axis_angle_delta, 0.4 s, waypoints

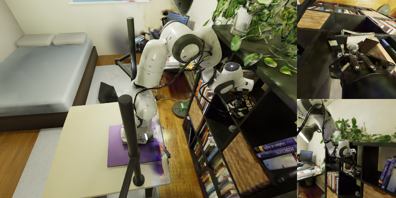R 648 65 447, 53 5 -85, -8 100 1, 20. Camera -35 -528 1156, 8 69 -72, 99 -12 0

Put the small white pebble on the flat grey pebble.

position: 0.4 0.0 -0.1; rotation: -0.18 -0.10 0.98 1.1; gripper: 0.0
